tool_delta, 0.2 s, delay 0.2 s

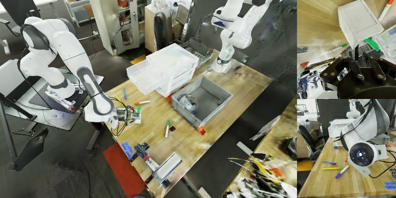R -75 806 439, 83 50 24, 3 -46 89, 32. Camera 924, 0 81 59, 100 0 0

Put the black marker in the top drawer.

R500498501500500500501
